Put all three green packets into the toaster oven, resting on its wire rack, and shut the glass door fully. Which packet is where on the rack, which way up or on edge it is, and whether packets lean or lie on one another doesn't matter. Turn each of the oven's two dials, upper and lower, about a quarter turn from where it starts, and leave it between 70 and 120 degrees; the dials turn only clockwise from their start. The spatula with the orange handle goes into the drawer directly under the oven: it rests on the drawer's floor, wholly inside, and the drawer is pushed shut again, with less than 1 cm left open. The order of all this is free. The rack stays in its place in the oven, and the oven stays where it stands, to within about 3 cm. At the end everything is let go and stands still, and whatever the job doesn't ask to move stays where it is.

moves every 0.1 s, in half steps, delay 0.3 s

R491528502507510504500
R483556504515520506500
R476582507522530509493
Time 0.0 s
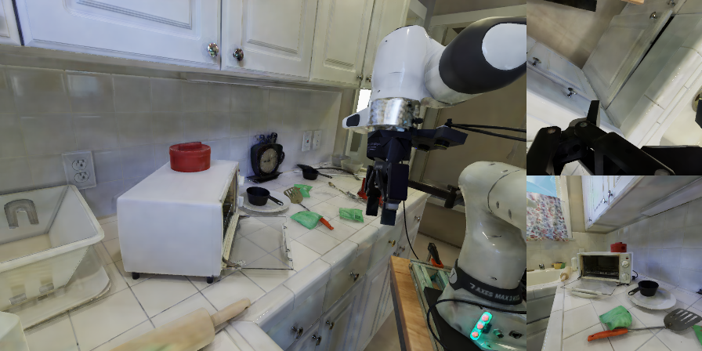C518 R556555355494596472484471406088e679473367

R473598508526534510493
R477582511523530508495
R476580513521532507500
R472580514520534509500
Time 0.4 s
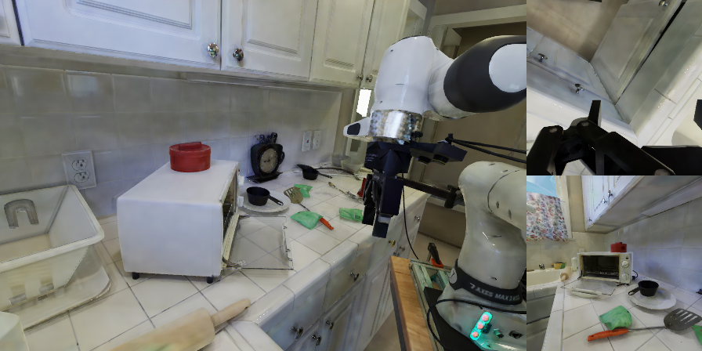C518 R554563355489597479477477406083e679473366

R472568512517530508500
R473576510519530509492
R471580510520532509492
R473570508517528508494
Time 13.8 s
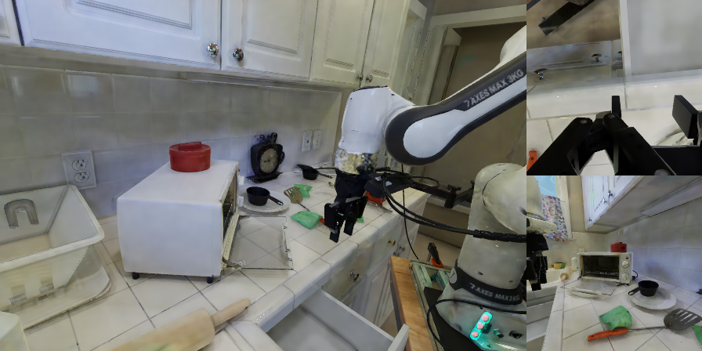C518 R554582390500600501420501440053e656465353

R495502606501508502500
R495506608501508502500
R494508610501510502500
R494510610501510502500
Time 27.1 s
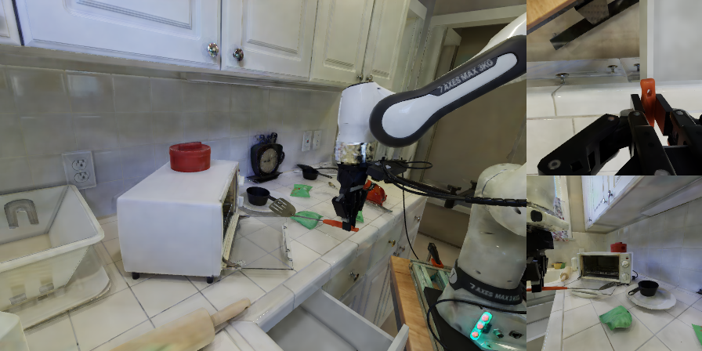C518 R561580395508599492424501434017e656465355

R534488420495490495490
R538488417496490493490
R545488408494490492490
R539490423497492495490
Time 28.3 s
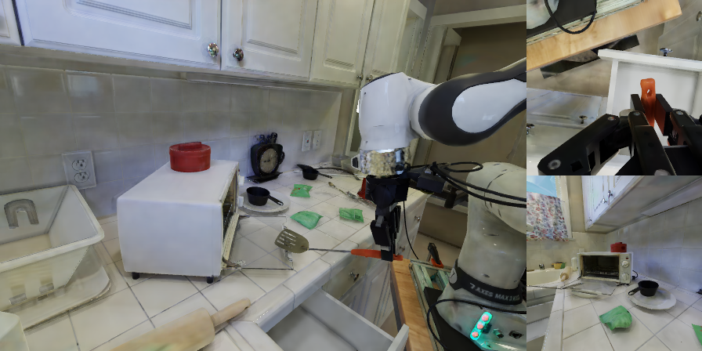C518 R570576360518597484436500423017e670470355

R557498435499494496490e558536499
R559498434497494495490
R565498425498492493490
R555498441499494496490
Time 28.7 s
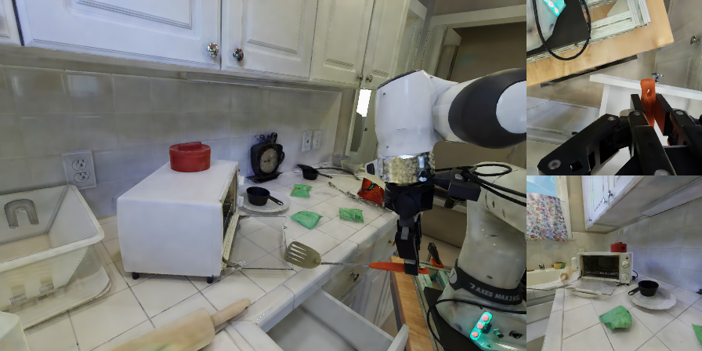C518 R576575349522596483440500420017e676473357

R553512441499496494490
R552526438496496493490
R554540431495496488490
R543534449496496491490
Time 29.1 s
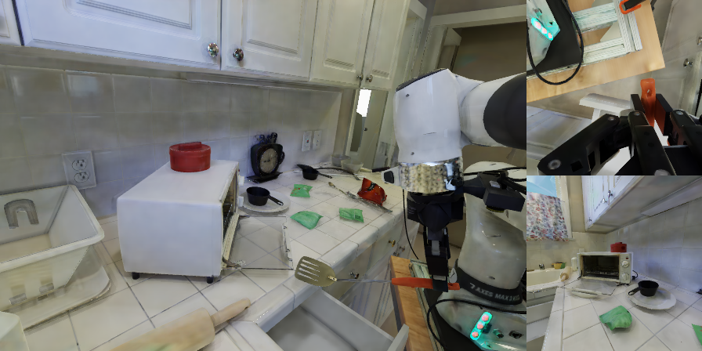C518 R582575337525595482444499417017e680475358

R524554467498500491490
R507576481496504491490e437464487
R499596487495506488490
R501584494495504486490
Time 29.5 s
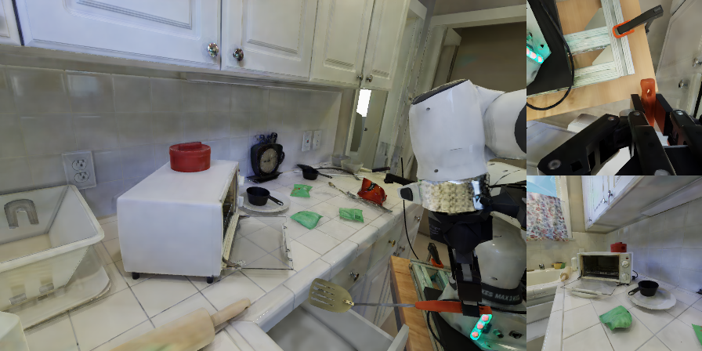C518 R588578329529594480446499416017e680475360

R491584504495502486490
R479586509495504488490
R472594512494504490490
R481574510494502490490
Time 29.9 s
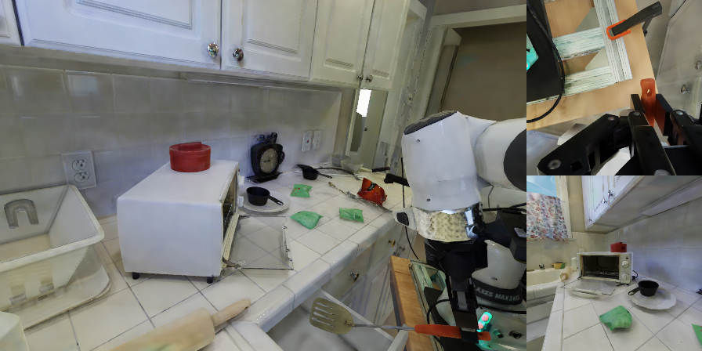C518 R588589326532592478444500417017e671470359

R473566516496504493490
R458560523499506498490
R448556529501506502490
R441554539503504503490
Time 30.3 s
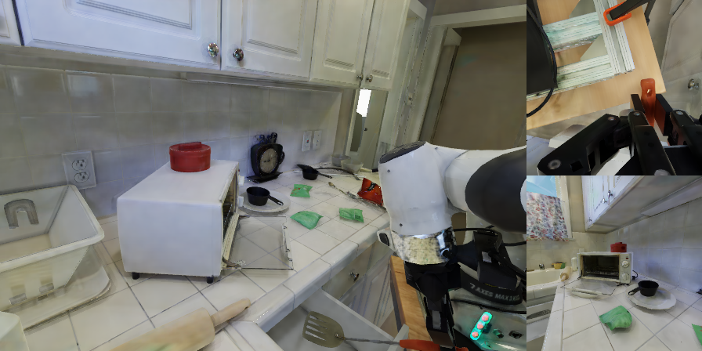C518 R584600328534591477442501419017e655464358

R438554545505504503490
R442548544505502503490
R440550545505504505490
R437550547505504505490
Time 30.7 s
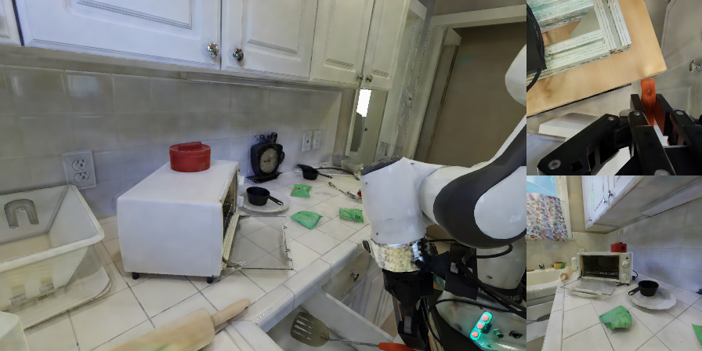C518 R576607333530592476438500422017e640462359

R442546544505506505490
R440550543507506506490
R438554545507508506490
R445550540507508506490
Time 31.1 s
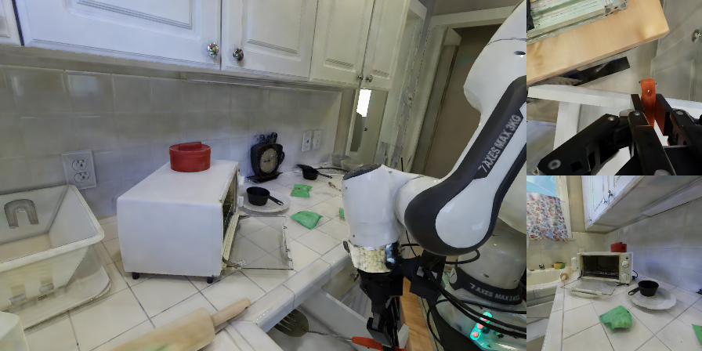C518 R567614340525594478436499423017e626462363

R457566535510508509490
R466582529515506514490
R481572518514504511490
R497582505515502516490
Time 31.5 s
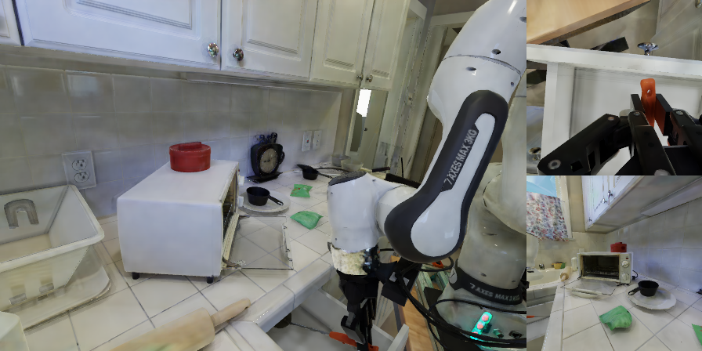C518 R557621347519597482433499426017e612464369

R506588499520500519490
R513570497517500516490
R518576492519500517490
R515582495522500522490
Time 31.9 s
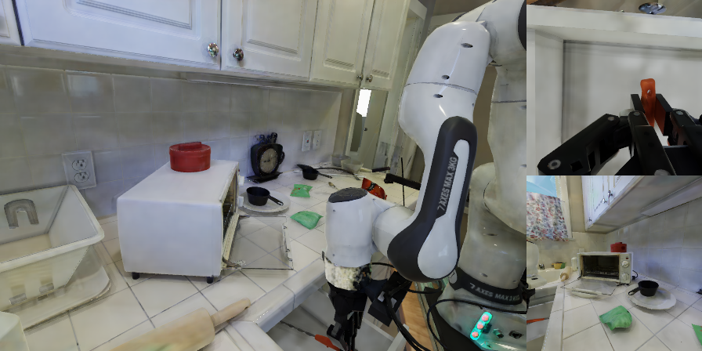C518 R552631350511599489432499427017e601468373

R510562500519500517490e452548382
R510562500519498517490e459556369
R510560502519498517490
R507542506514496511490
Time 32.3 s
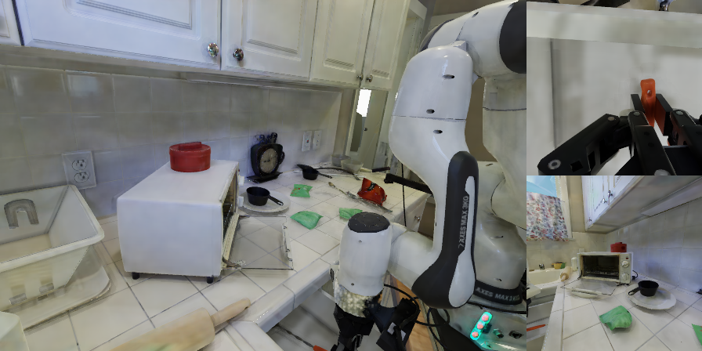C518 R553641349502600497431499427017e590475365

R504528511511496507490
R498512516505496503490
R496502516
R501498513502498500522
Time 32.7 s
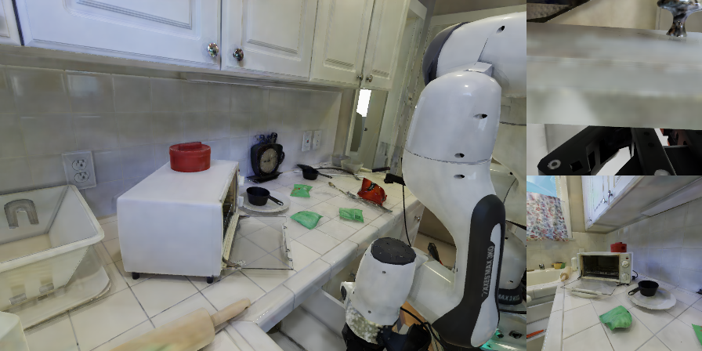C518 R555649347495600504431500428017e585482349

R504498511502498500522
R504498507502498500522
R505498505502498500514
R506462501500498500506
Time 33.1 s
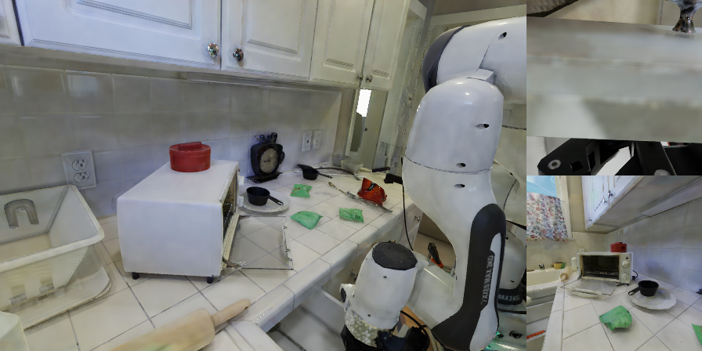C518 R554650348494600506431500428021e584483346

R508426500499500498500
R509380498497502497500
R512342495493504494500
R517318488492504492500e703370659
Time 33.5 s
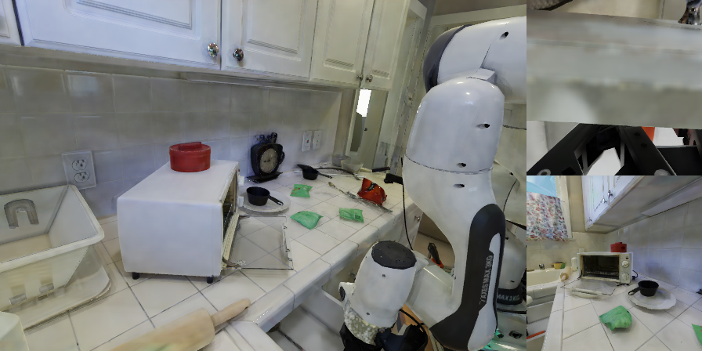C518 R553650349493600507432500427039e587482347

R528358478490504491500e662402650
R538356480488506491500e663422695
R535366492490508491500
R525366498491510496500
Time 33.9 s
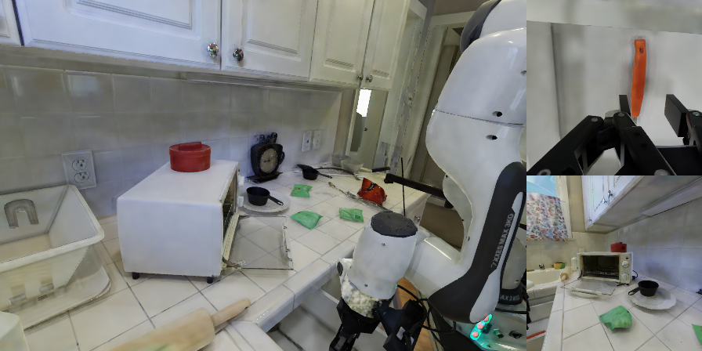C518 R550633351493599508432501427039e602470353

R519400498492508498500
R516436502494506499500
R517468506
R514486511
